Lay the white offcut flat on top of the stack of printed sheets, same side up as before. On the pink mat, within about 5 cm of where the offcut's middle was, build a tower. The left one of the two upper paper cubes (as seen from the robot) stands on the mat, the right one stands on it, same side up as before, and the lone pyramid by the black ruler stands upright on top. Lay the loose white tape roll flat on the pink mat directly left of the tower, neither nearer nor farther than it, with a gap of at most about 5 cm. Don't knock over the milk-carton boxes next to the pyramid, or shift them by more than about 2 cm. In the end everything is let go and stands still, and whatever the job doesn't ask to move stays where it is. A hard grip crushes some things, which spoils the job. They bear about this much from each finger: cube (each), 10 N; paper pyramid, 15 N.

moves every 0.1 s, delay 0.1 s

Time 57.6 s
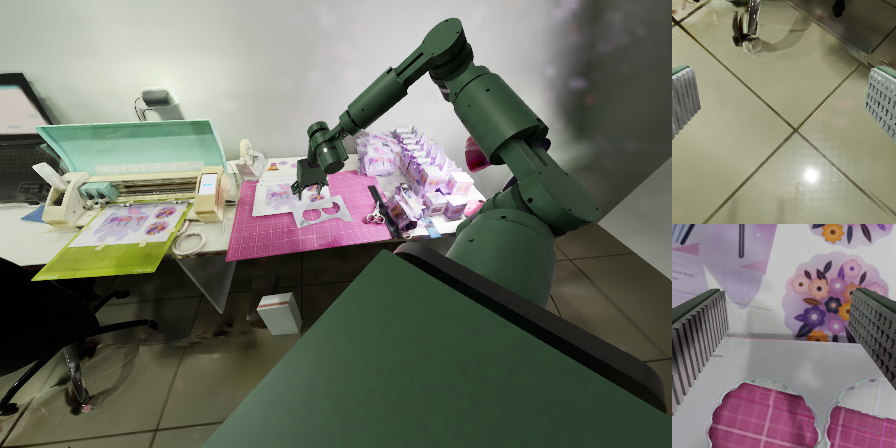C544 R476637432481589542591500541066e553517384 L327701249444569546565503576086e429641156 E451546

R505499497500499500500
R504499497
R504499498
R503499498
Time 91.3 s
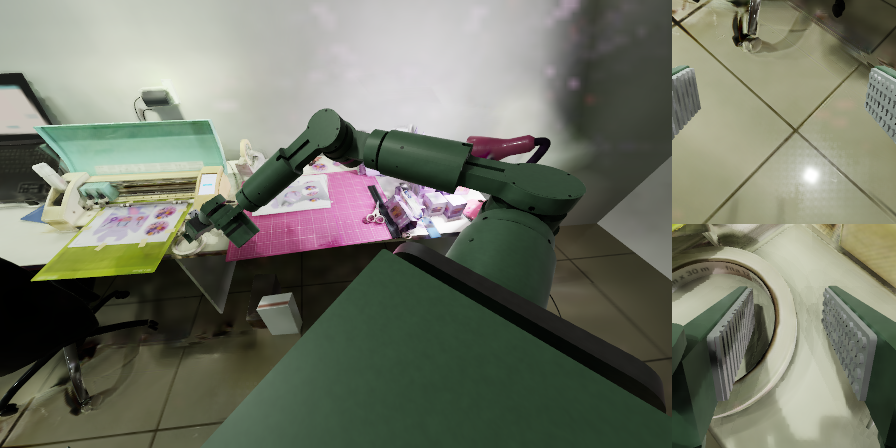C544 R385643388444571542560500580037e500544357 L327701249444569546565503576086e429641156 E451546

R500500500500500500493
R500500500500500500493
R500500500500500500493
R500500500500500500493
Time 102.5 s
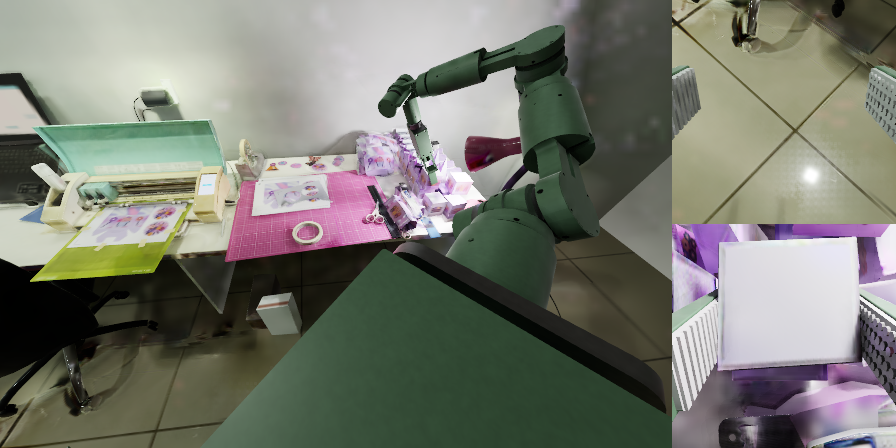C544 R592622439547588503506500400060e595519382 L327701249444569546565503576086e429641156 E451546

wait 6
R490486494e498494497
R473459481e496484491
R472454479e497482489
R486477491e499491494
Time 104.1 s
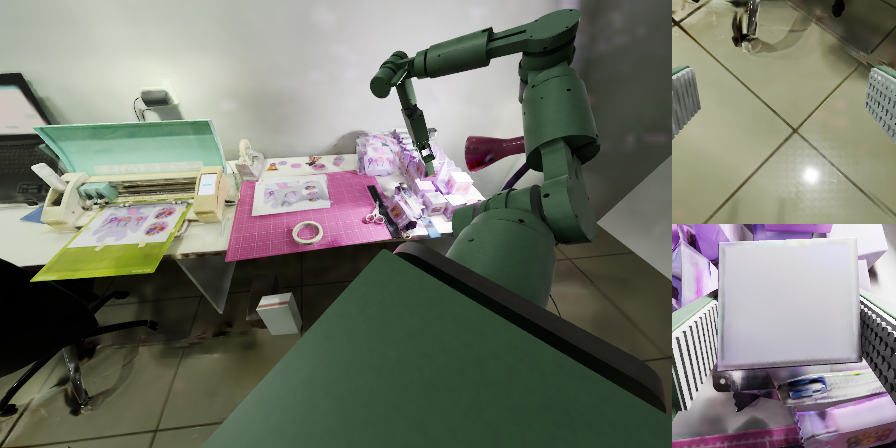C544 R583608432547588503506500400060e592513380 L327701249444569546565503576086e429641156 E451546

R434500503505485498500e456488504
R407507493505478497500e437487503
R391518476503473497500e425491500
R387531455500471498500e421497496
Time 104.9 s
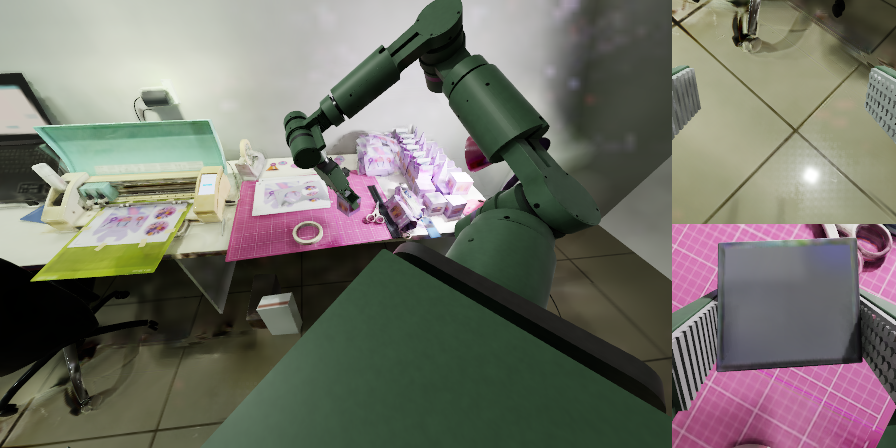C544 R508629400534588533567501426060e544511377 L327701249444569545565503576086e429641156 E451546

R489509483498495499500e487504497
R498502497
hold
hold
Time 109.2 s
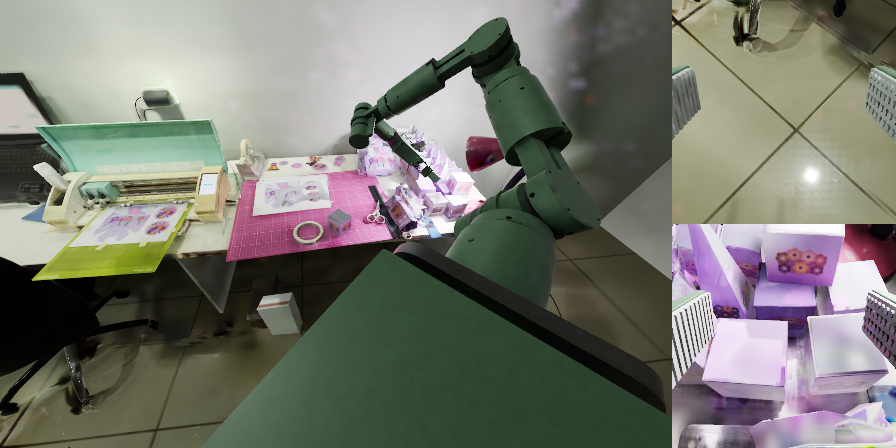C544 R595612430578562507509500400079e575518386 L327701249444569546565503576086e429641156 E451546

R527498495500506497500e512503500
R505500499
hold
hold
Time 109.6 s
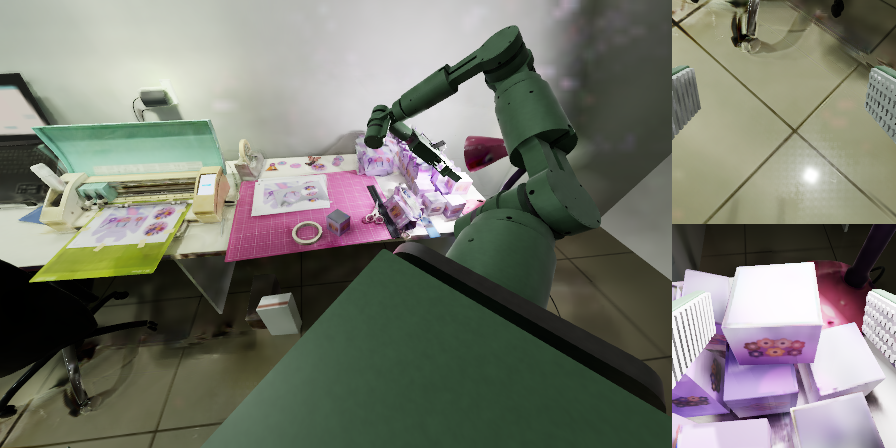C544 R608611429582558500500500400079e581520387 L327701249444569546565503576086e429641156 E451546

hold
R504504502e502502501
R512512506502500500500e503506503
R513513506e502506503
R507506502e500504502
hold
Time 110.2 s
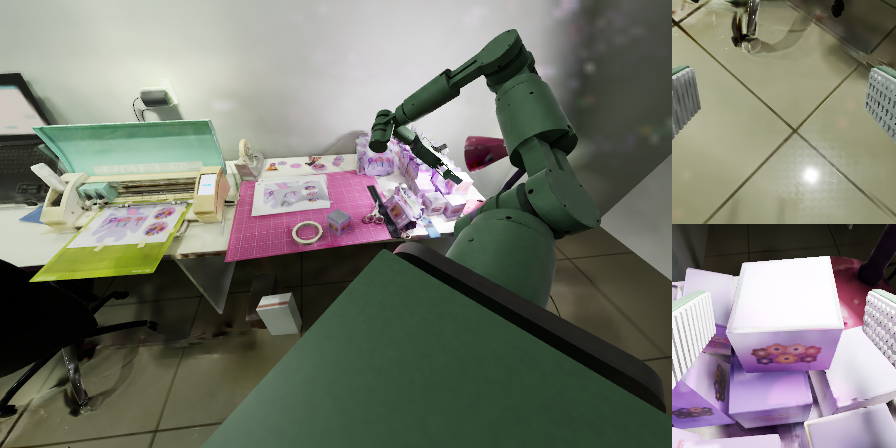C544 R611615430582558501500502400079e582521387 L327701249444569546565503576086e429641156 E451546

hold
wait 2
R504507500e498504502
R511521501498500500500e500510505
R512522500e501512506
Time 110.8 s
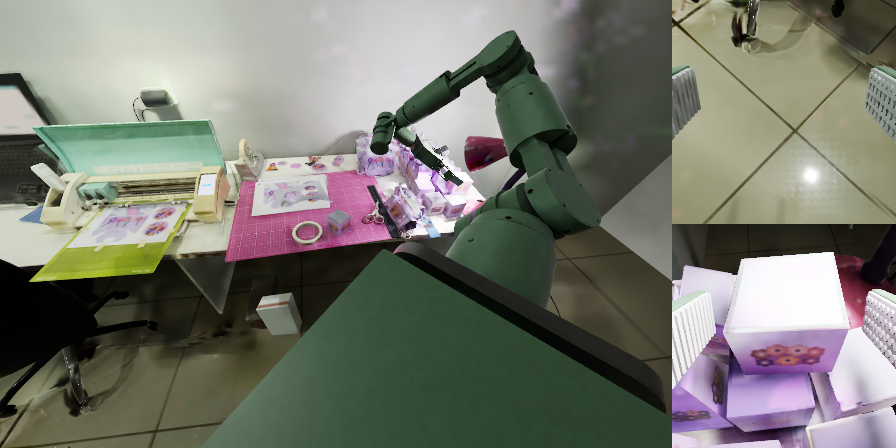C544 R613619431582558500500501400079e582522388 L327701249444569546565503576086e429641156 E451546

R507511499e501506503
R502502500
hold
hold
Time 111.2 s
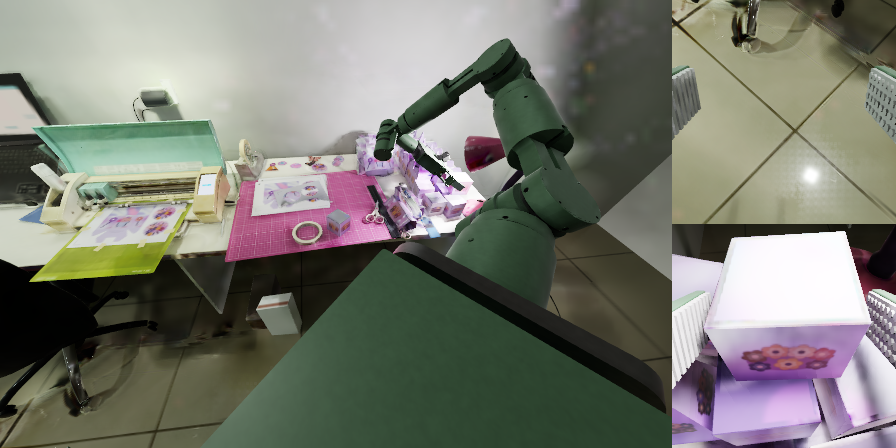C544 R615622431582558500500500400079e582525389 L327701249444569546565503576086e429641156 E451546

hold
R500500500500501500487
R500500500500501500487
R500500500500500500490
hold
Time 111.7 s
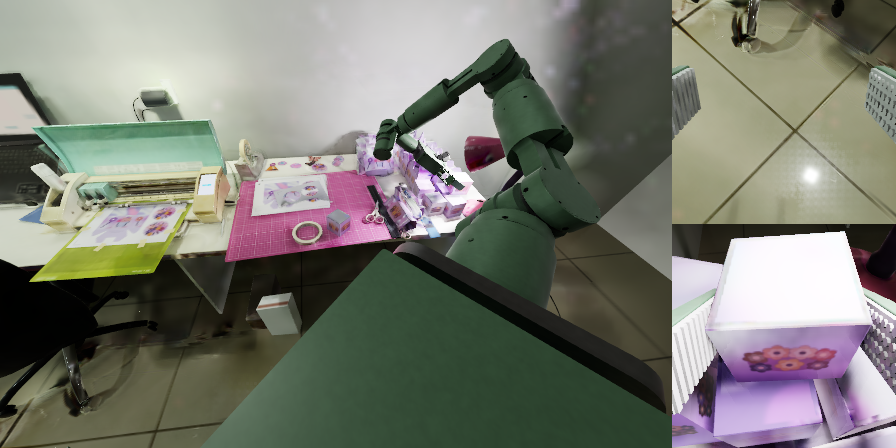C544 R615622431582558499499500400064e582525389 L327701249444569546565503576086e429641156 E451546

hold
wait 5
R482485502e489494499
R448459502e468484496
R441456500e464483494
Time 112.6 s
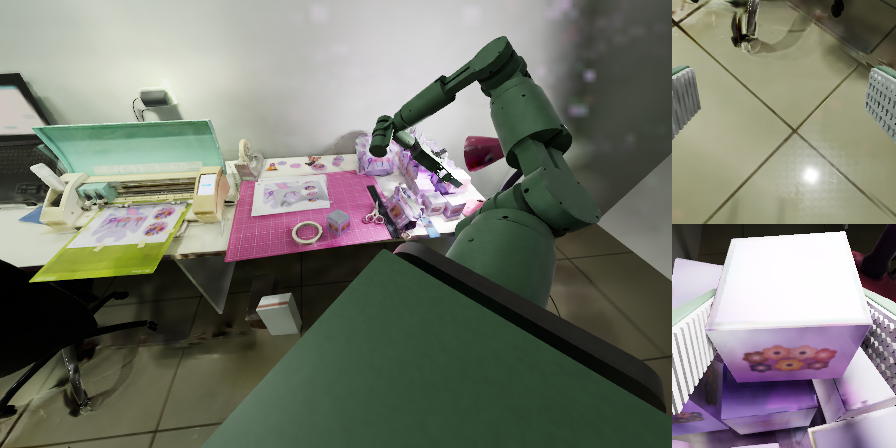C544 R609617431582557498498500400064e579523389 L327701249444569546565503576086e429641156 E451546

R470479500e482491496
R494496501
hold
hold
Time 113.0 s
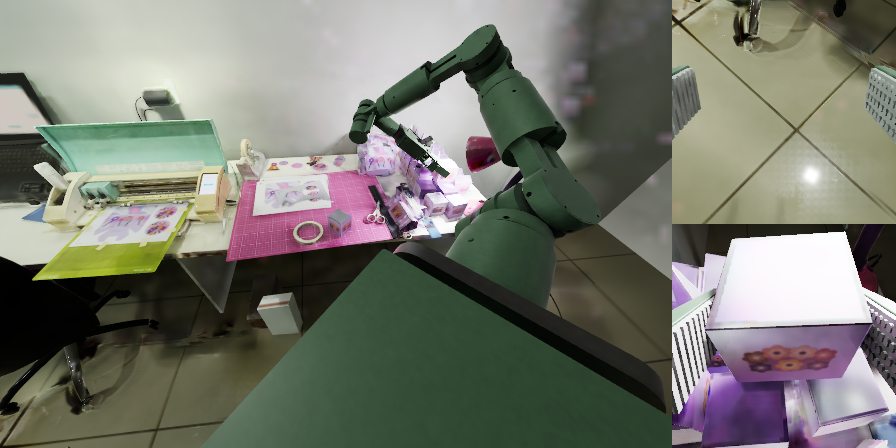C544 R598608431582558499499500400064e571519387 L327701249444569546565503576086e429641156 E451546

hold
R493499501500498500500e496499499
R474496504501494500500e484497498
R448494506502489499500e467496496
R426494503503485499500e452496493
R410497494503481499500e443496488
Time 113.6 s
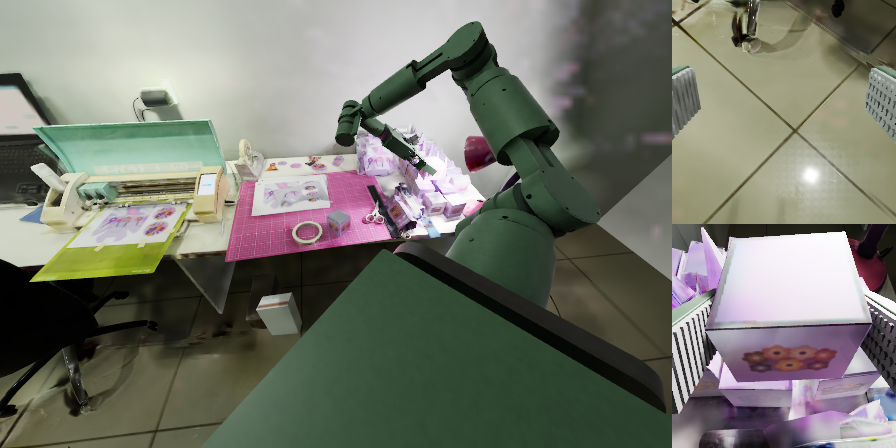C544 R577606432581557513514503401064e557518385 L327701249444569546565503576086e429641156 E451546

R399501483502478499500e437499482
R395506470501476499500e434502476
R399511457500476499500e436505470
R409515448498477500500e442507467
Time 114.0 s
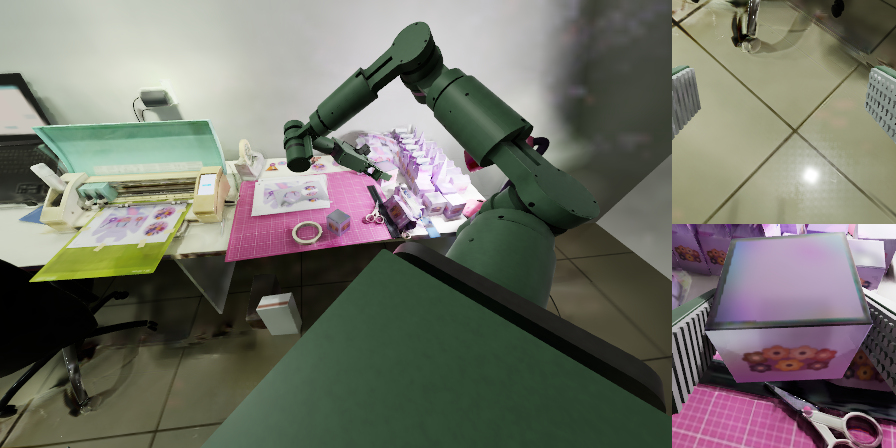C544 R539608423574556538543504410064e535518377 L327701249444569546565503576086e429641156 E451546

R423517444497479500500e451509467
R440516446497482499500e460510470
R458513455497486499500e471508475
R476508472499492500500e484504485
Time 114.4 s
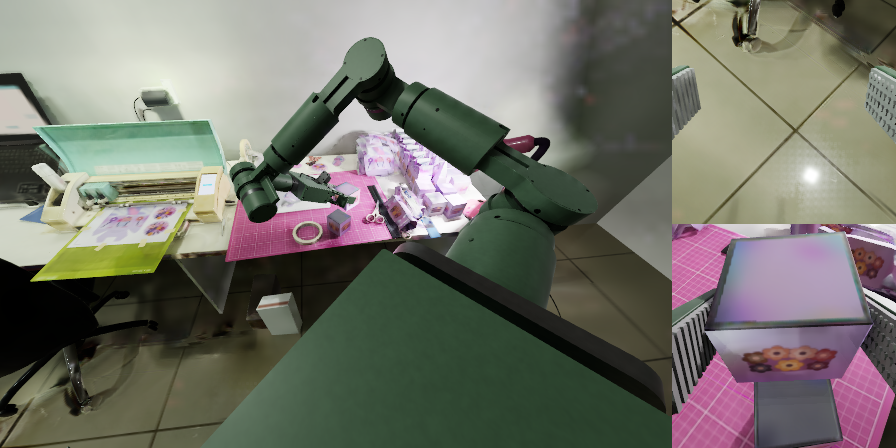C544 R507615398560557556569500427064e515522364 L327701249444569546565503576086e429641156 E451546

R492503490e494502494
R499500498
hold
hold
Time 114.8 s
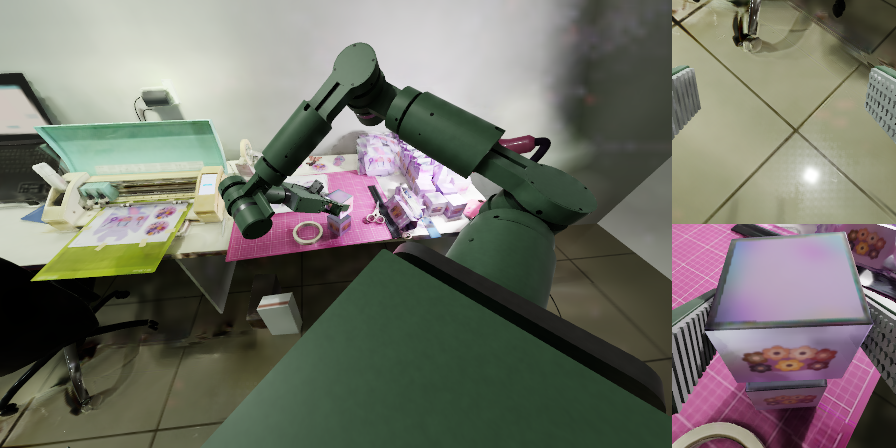C544 R505616395558557558570500429064e512523361 L327701249444569546565503576086e429641156 E451546

hold
R500507500e498504501
R500519500e495512502
R500521500e494513502
R500510500e497506501
hold
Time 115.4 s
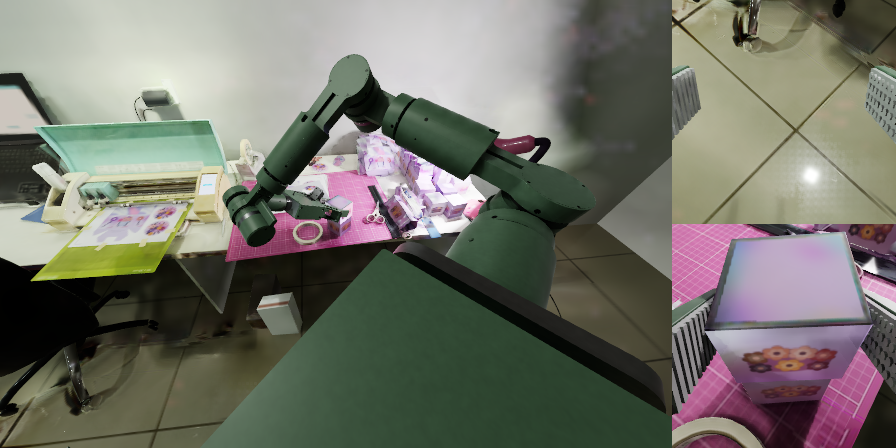C544 R505622395558557558570500429064e510526362 L327701249444569546565503576086e429641156 E451546

hold
hold
hold
R500500500500500500518
R500500500500500500518
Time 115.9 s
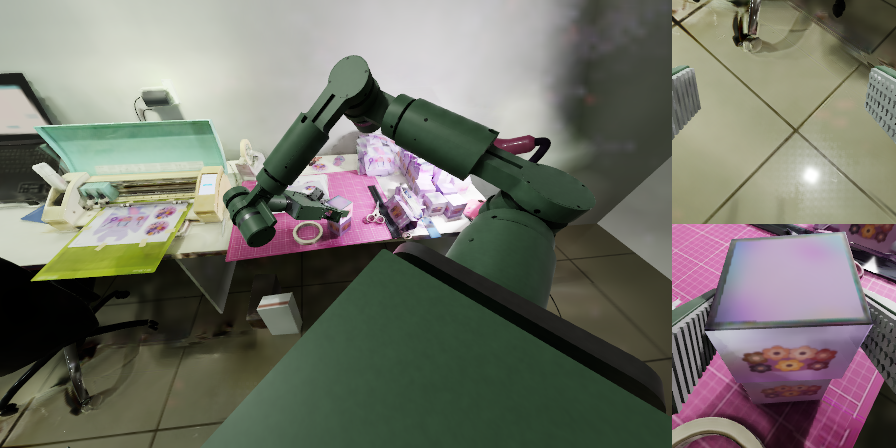C544 R505622395558557558570500429066e510527362 L327701249444569546565503576086e429641156 E451546

R500500500500500500514
R500500500500500500505
hold
hold
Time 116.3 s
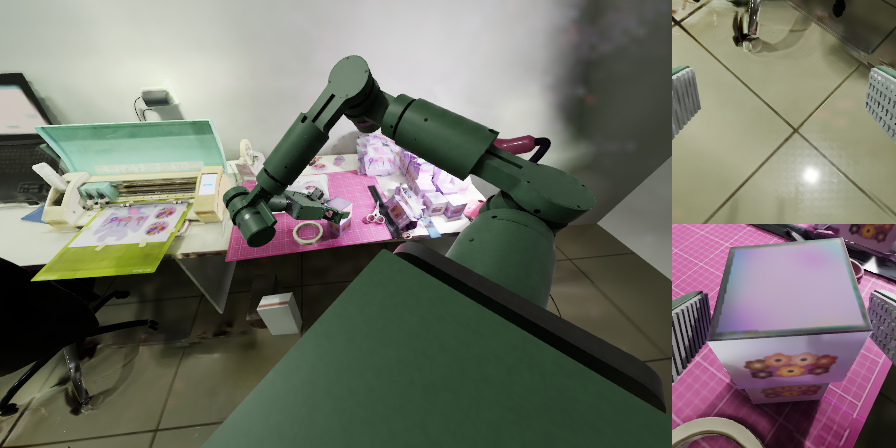C544 R505622395558557558570500429080e510526362 L327701249444569546565503576086e429641156 E451546

hold
R499494498
R497489497
R496487497
R496487496
R496487496
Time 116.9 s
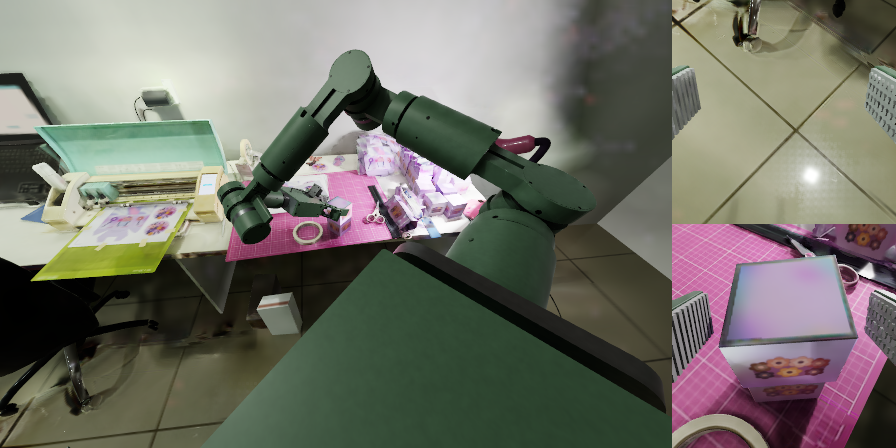C544 R504617394558557558570500429080e511524360 L327701249444569546565503576086e429641156 E451546

R496487497
R496487497
R497491497
R499496499
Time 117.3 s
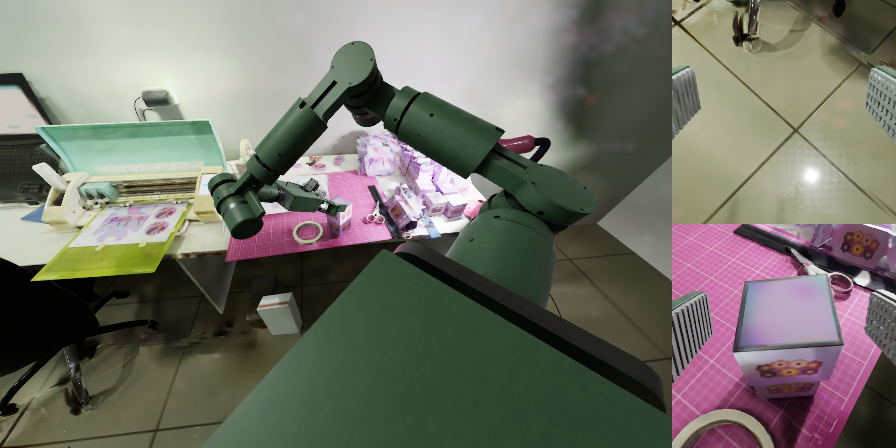C544 R502612392558557558570501429080e511522359 L327701249444569546565503576086e429641156 E451546

hold
hold
hold
R502498505499501500500e503498502
R509493518499504501500e511494509
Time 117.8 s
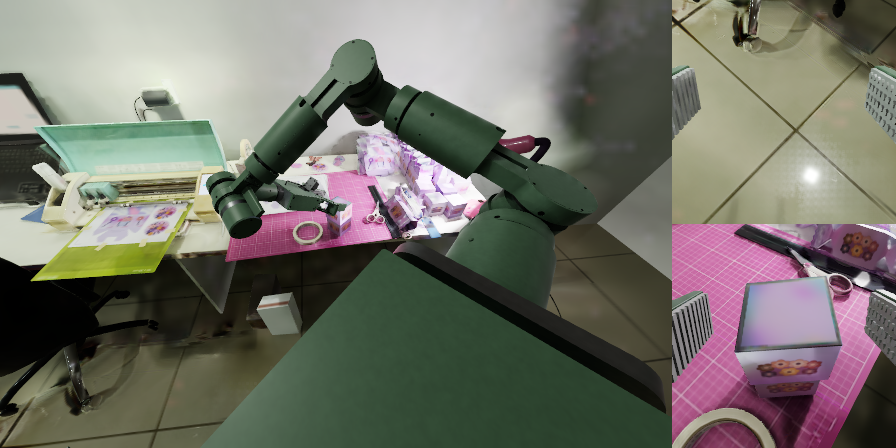C544 R502611393558558557570500429080e512521360 L327701249444569546565503576086e429641156 E451546

R520486536500509503500e522489517
R532480551500512504500e534484523
R545475561499515506500e545481526
R559473566498517508500e556480527
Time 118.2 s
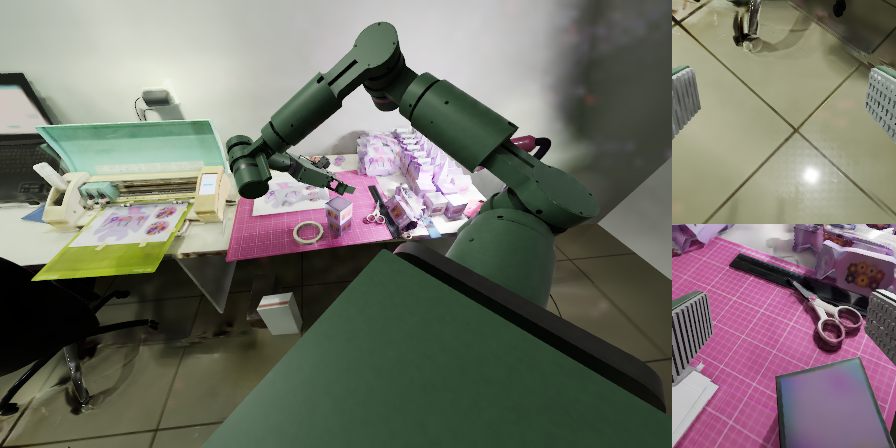C544 R513605410563561548559502420080e523516367 L327701249444569546565503576086e429641156 E451546

R572474566498518509500e564482526
R584477561497518511500e571486523
R593484552496518512500e576490518
R598492541495517512500e576497513
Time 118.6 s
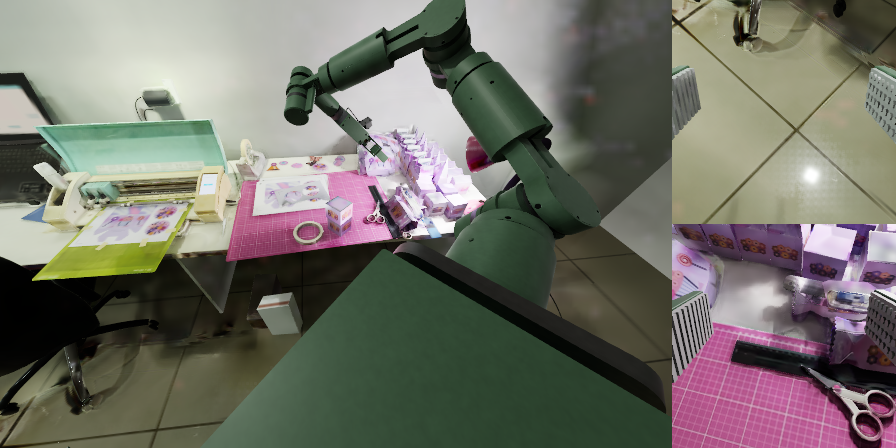C544 R550594440563574526533505406080e554510378 L327701249444569546565503576086e429641156 E451546

R597501530495515512500e574503508
R590510519496513512500e569507503
R580516509496511511500e560510500
R565518502496508510500e549512498
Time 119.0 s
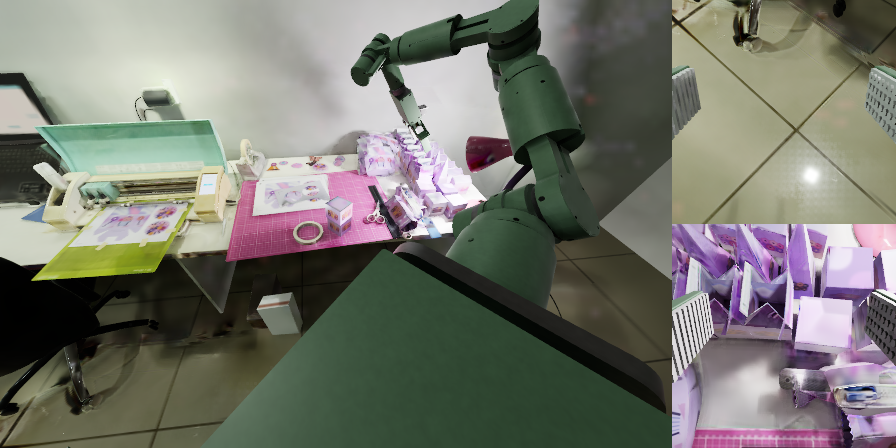C544 R585596449554584511516502401080e580511381 L327701249444569546565503576086e429641156 E451546

R547516499497506507500e536511498
R527510499498504504500e520508499
R510504499e508503499
hold
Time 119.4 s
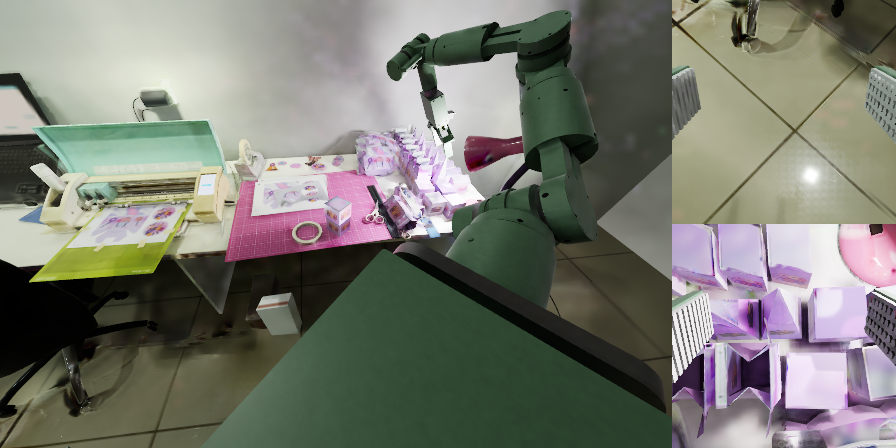C544 R602601449546589503508499400080e593515380 L327701249444569546565503576086e429641156 E451546

hold
hold
hold
R500500500500500500467
R500500500500500500467
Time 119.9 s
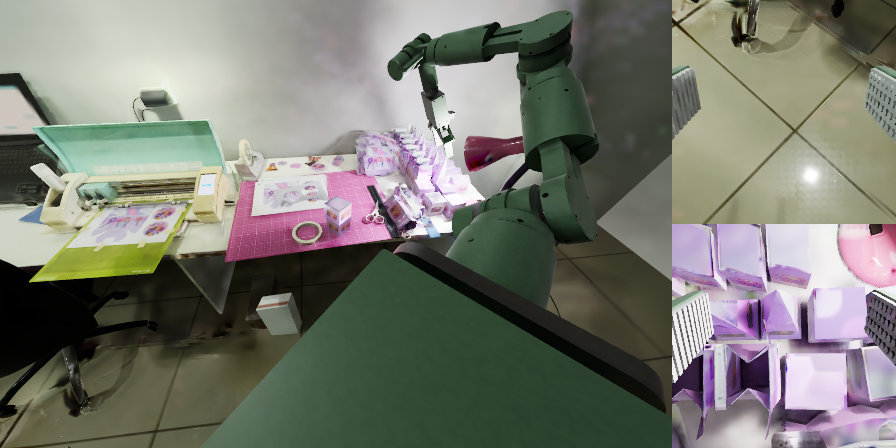C544 R602601449546589503508499400077e593515380 L327701249444569546565503576086e429641156 E451546

R500500500500500500475
R500500500500500500495
R500500500500500500507
hold
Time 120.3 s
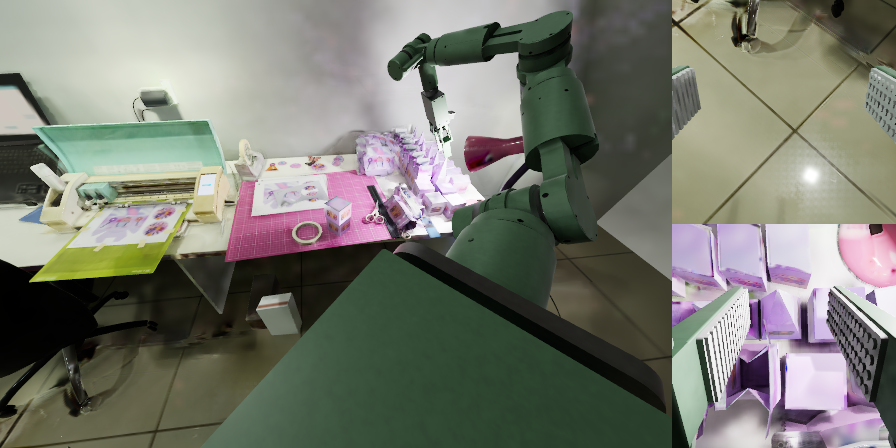C544 R602601449546589503508499400045e593515380 L327701249444569546565503576086e429641156 E451546

hold
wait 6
R507519504e505506502
R522554507501499500500e512518507
R526559504e514520507
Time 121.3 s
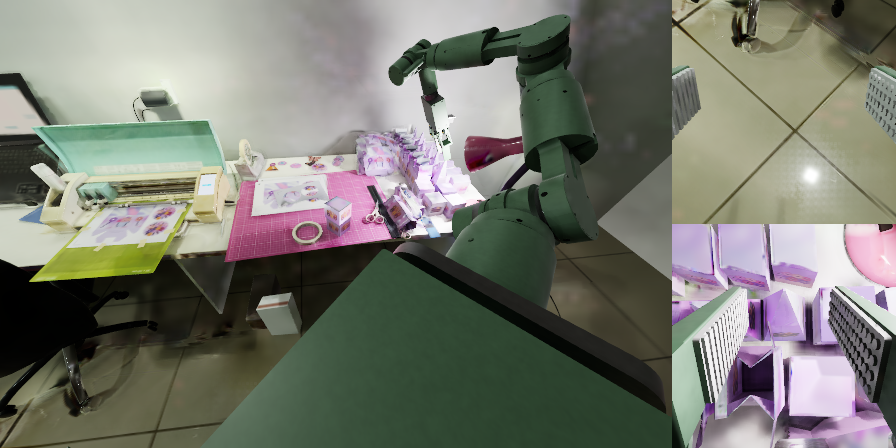C544 R605612452546589505509501400046e595517381 L327701249444569546565503576086e429641156 E451546

R514529499e506511504
R503506498
hold
hold
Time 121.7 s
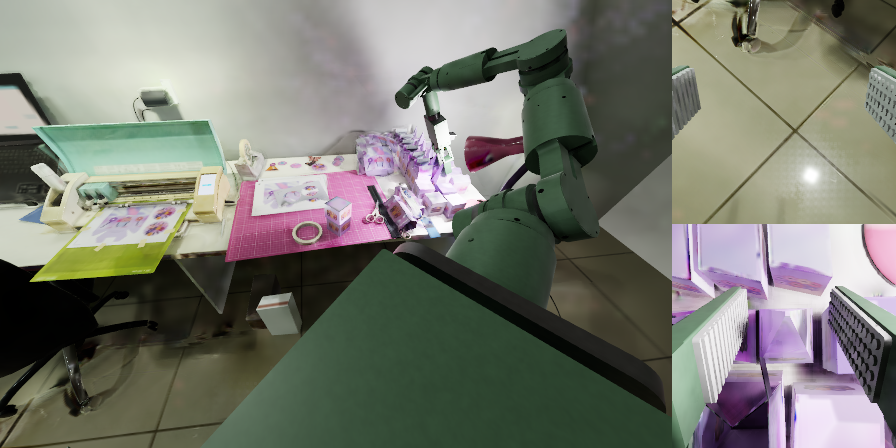C544 R609620451546589504509500400046e598521382 L327701249444569546565503576086e429641156 E451546

hold
R500500500500500500476
R500500500499500500476
R500500500499500500483
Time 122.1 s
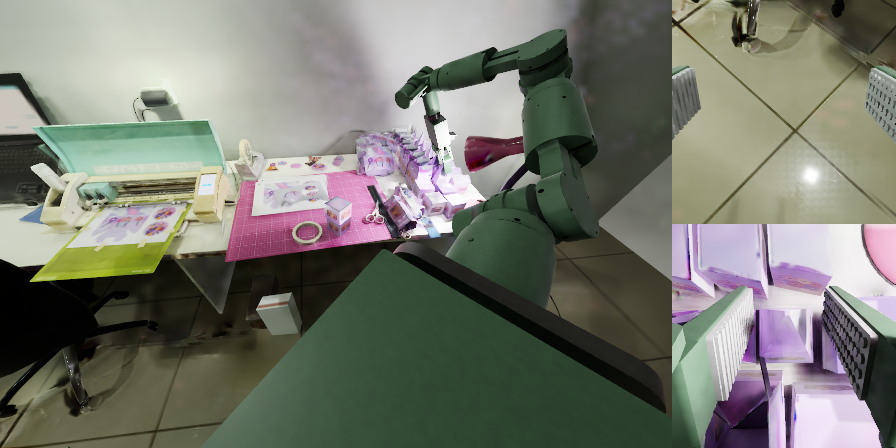C544 R609620451546589504509500400030e598521382 L327701249444569546565503576086e429641156 E451546

hold
hold
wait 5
R503478503501499499500e502495496
R511429503e506483487
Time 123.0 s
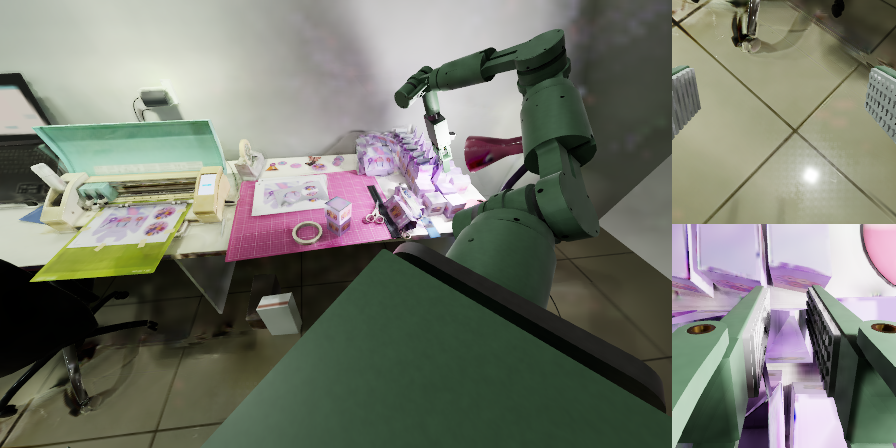C544 R610616451547588504509499400020e598519381 L327701249444569546565503576086e429641156 E451546

R516397495e509476480
R513419489501501502500e508481482
R505466494e503492492
R501494499
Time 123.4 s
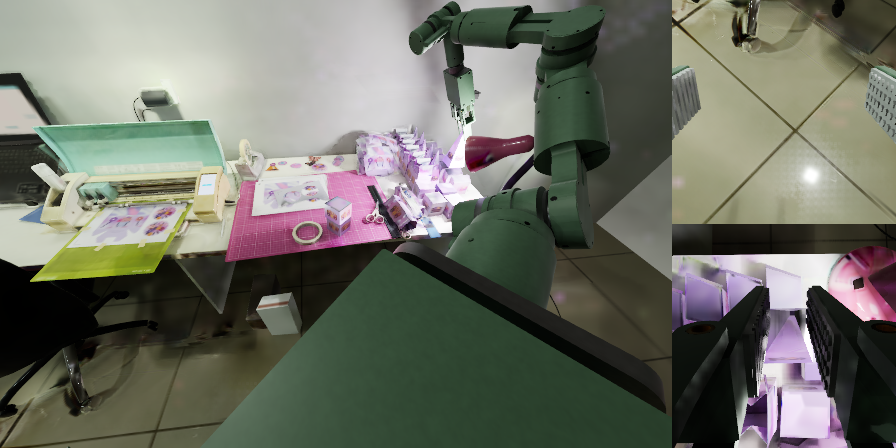C544 R615586449546588504509500400021e600513376 L327701249444569546565503576086e429641156 E451546

hold
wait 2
R481497498499498500500e491495501
R434493489497491500500e473485500
R391492472495483499500e455476497
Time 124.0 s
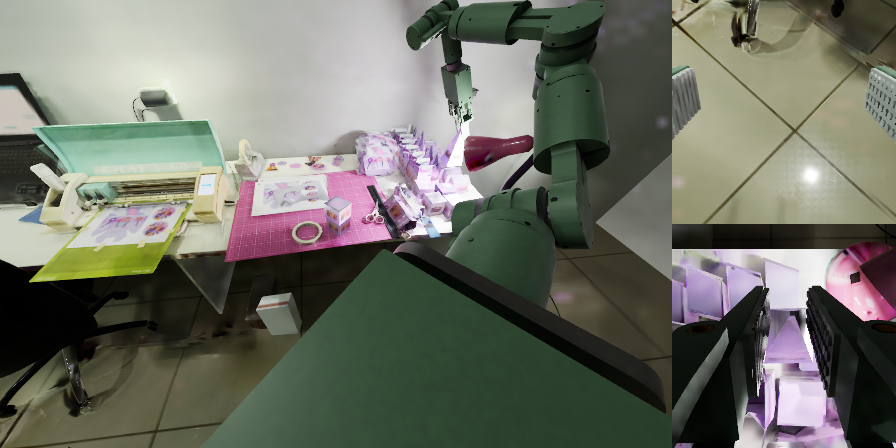C544 R602584446545589505515498401021e594509375 L327701249444569546565503576086e429641156 E451546

R380496452492480497500e446474494
R400501442491482495500e448479492
R440503456494488495500e465487494
R478502482498495497500e486496497
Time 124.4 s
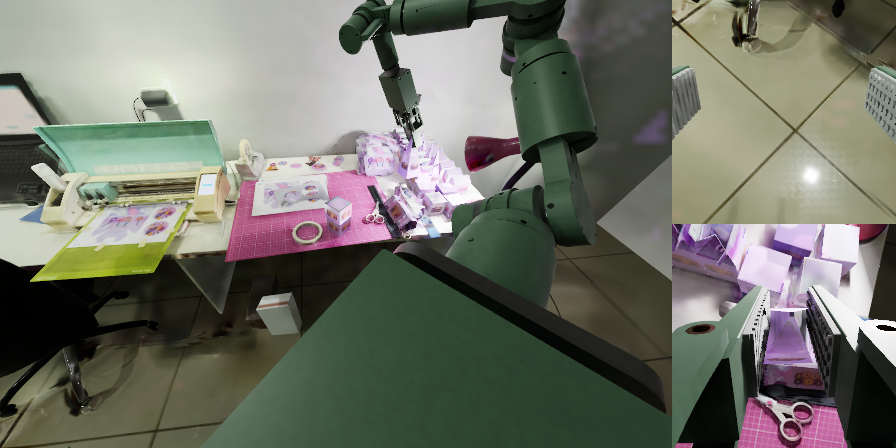C544 R563583428548587507537487408021e578502373 L327701249444569545565503576086e429641156 E451546

R496501497
hold
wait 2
R486498498501498501500e495497497
R451494489504491503500e480490490
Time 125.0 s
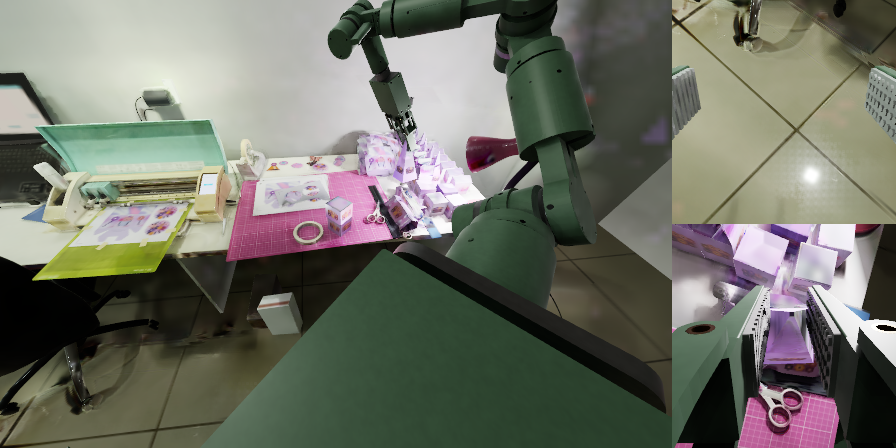C544 R558583424549587508540486409021e572499371 L327701249444569546565503576086e429641156 E451546

R413491474507483505500e464483481
R395493456507478505500e453481473
R398500441505477504500e452484470
R419505439503480503500e459489472
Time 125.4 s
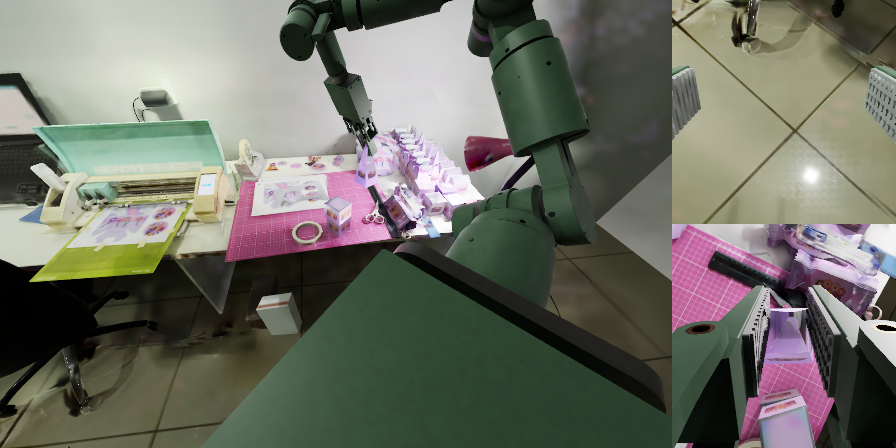C544 R517581407536589529565498424021e558494363 L327701249444569546565503576086e429641156 E451546

R453505457501487501500e475493481
R483503483500495500500e490498492
R497501497
hold
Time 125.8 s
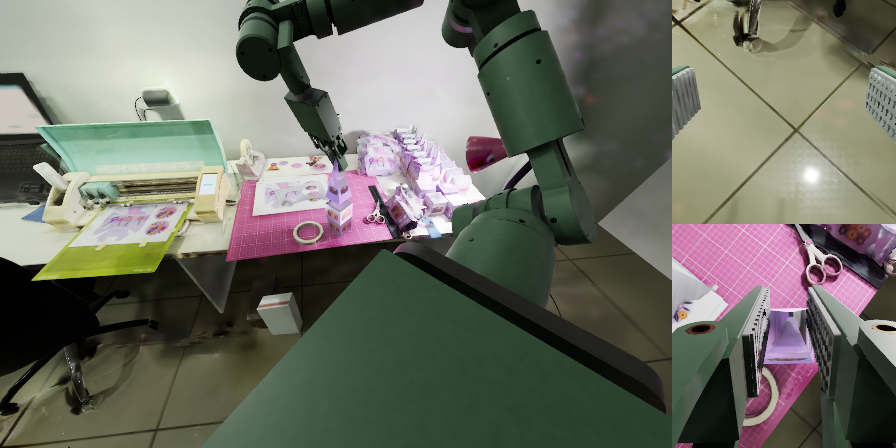C544 R505583396532589533573499432021e549492357 L327701249444569546565503576086e429641156 E451546

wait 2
R500506501e499501501
R500518501e497503503
R500521500e497504504
R501510499e498502502
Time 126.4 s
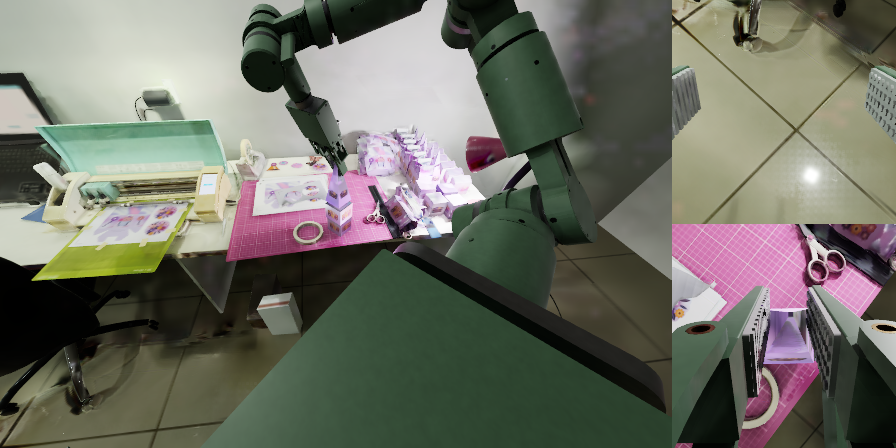C544 R505589396532589533573499432021e549492358 L327701249444569546565503576086e429641156 E451546

R501502500
hold
hold
hold
R500500500500500500540
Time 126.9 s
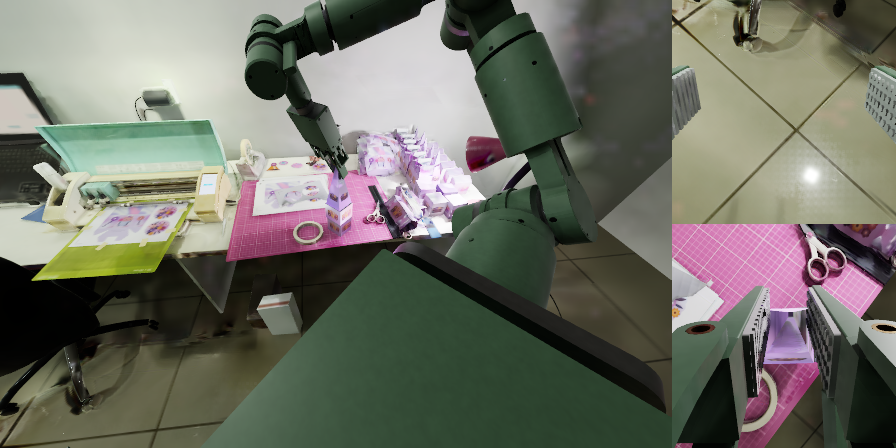C544 R506589396532589533573499432021e549493358 L327701249444569546565503576086e429641156 E451546

R500500500500500500540
R500500500500500500540
R500500500500500500527
R500500500500500500515
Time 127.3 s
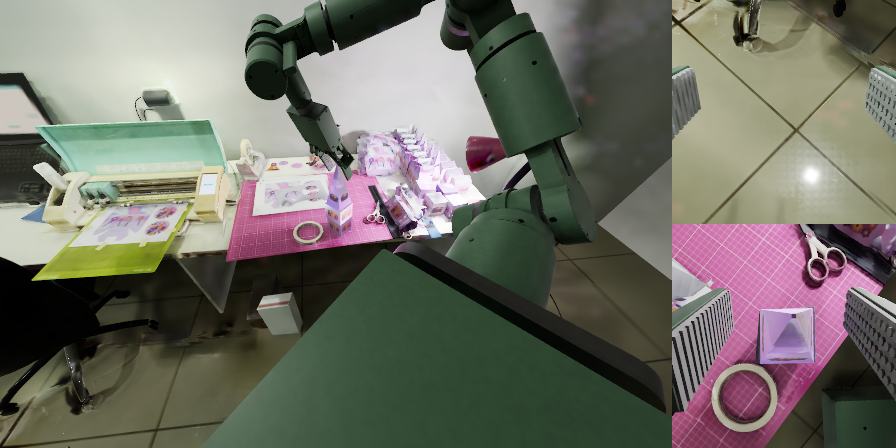C544 R506589396532589533573499432069e549493358 L327701249444569546565503576086e429641156 E451546

R500500500500500500507
hold
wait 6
R497492499e498498496
R490473496502500500500e494495490
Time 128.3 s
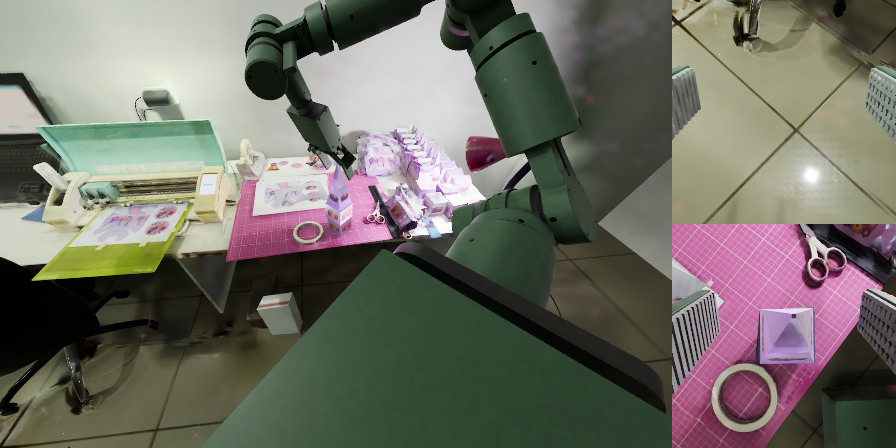C544 R505588396532589533573499432075e548492357 L327701249444569546565503576086e429641156 E451546

R484454491e490493483
R483447484e488492479
R486452481499500501500e490493480
R491469485e493496487
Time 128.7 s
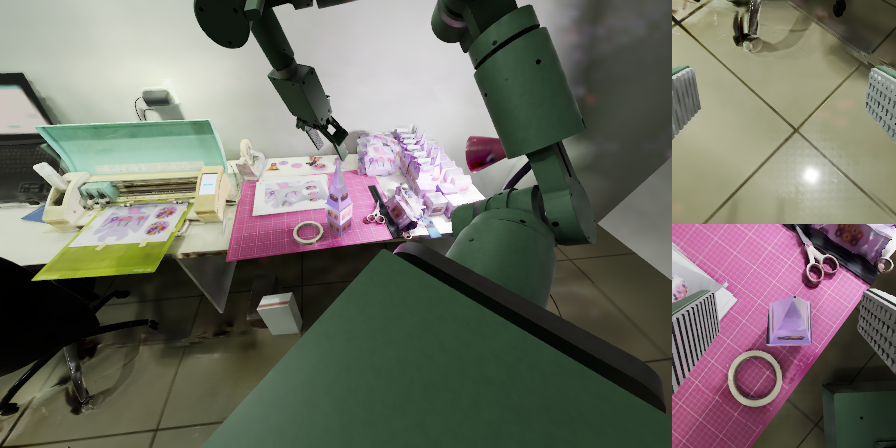C544 R500570391532588534573500432075e545490351 L327701249444569546565503576086e429641156 E451546

R496488493e496499495
R499498498
hold
hold
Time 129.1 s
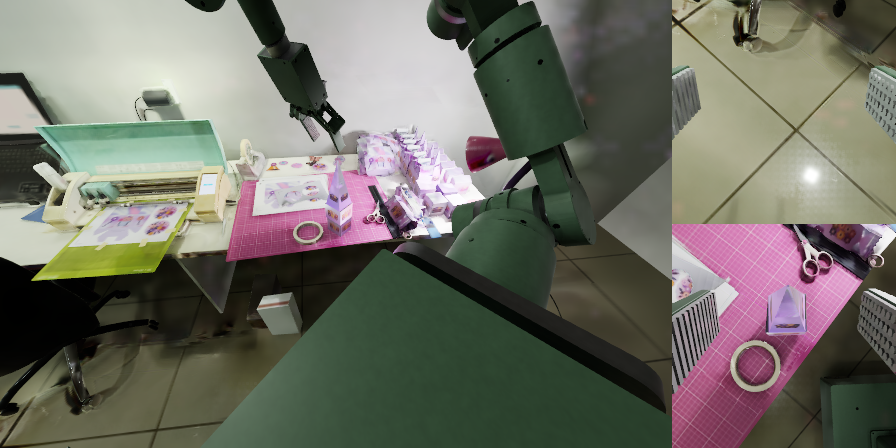C544 R498564388532589534573500432075e544489349 L327701249444569546565503576086e429641156 E451546

hold
hold
hold
hold
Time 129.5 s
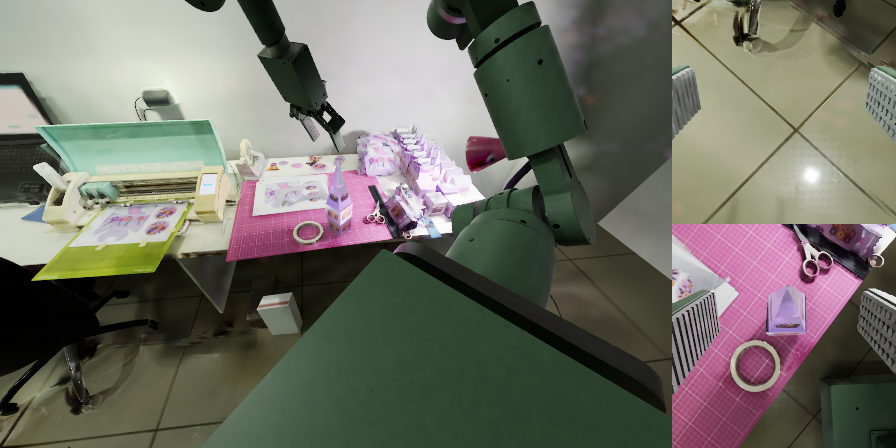C544 R498564388532589534573500432075e544489349 L327701249444569546565503576086e429641156 E451546

hold
hold
hold
hold
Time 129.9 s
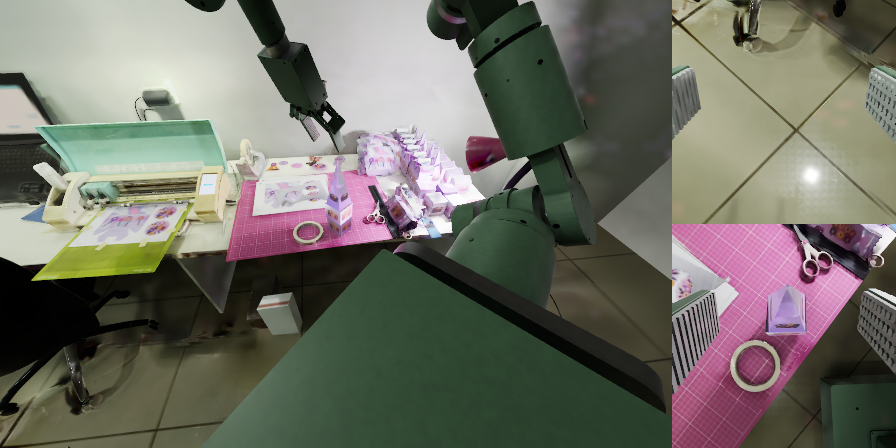C544 R498564388532589534573500432075e544489349 L327701249444569546565503576086e429641156 E451546

hold
hold
hold
hold
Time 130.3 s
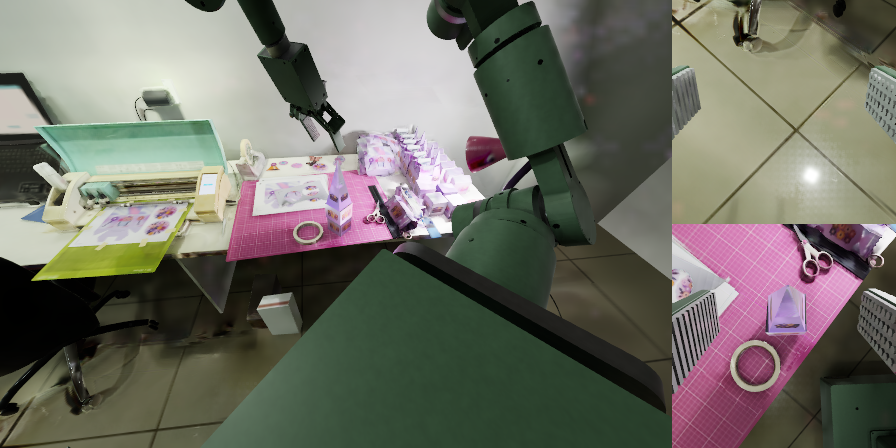C544 R498564388532589534573500432075e544489349 L327701249444569546565503576086e429641156 E451546

done
